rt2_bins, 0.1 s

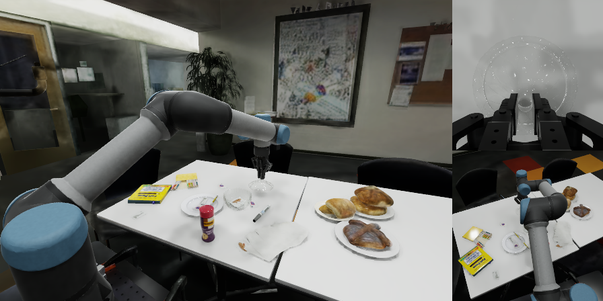R 849 -10 77, -1 0 -100, -37 -93 0, 14. Camera -94 -457 527, 78 55 -29, 56 -83 -3

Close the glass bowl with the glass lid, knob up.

0 121 129 139 128 128 128 255
